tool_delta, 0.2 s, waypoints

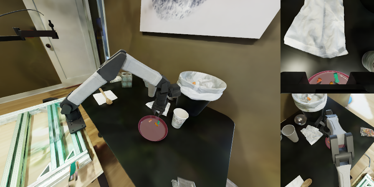R 139 450 425, 14 94 30, 86 3 -51, 26. Camera 514, 4 56 83, 100 -6 0

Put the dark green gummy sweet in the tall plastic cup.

R497519500498502496501
